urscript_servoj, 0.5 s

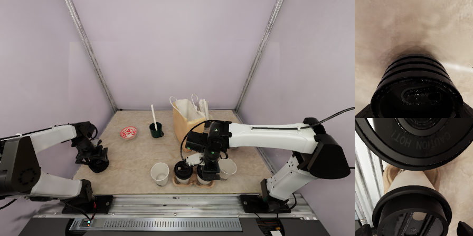R joints 70 92 75 -73 3 -20, 107 -140 135, 4 -3 -100, 100 -1 4, 94. L joints 12 75 44 -59 0 -1, 188 441 64, -1 1 -100, 22 -97 -1, 90. Camera -155 -4 663, 77 0 -64, 0 -100 0
servoj([1.2145, 1.6069, 1.3094, -1.2772, 0.0543, -0.3469]) # right
rq_move(1) # right
servoj([0.2146, 1.3143, 0.7702, -1.0310, -0.0061, -0.0120]) # left
rq_move(12) # left

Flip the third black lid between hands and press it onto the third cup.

servoj([1.1455, 1.5432, 1.4377, -1.3299, -0.0605, -0.4144]) # right
rq_move(0) # right
servoj([0.1556, 1.2292, 0.9358, -1.2828, 0.1381, -0.0553]) # left
rq_move(21) # left
